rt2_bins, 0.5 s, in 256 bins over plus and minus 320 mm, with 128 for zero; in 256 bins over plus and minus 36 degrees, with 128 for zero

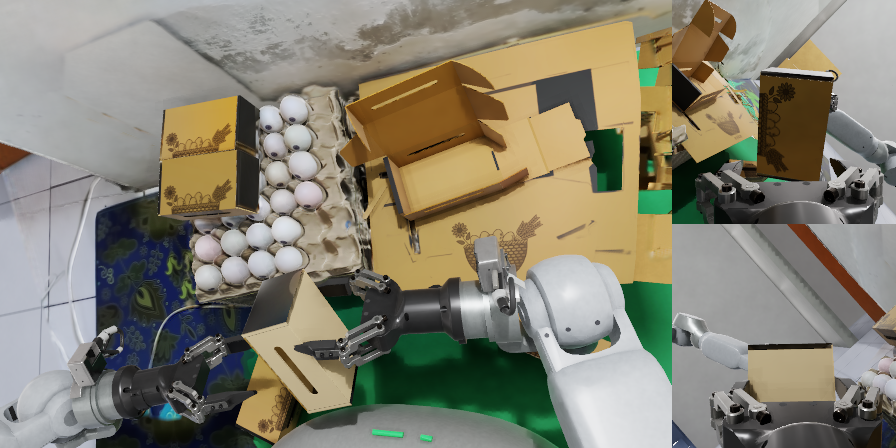R 324 101 378, -14 98 10, 74 17 -65, 87. L 261 177 334, 28 -94 -20, -62 -33 71, 95. Camera 317 -200 974, 18 40 -90, 9 -92 -39

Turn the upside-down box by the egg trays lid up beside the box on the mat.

0 129 122 133 147 150 121 39 132 117 137 102 116 121 0
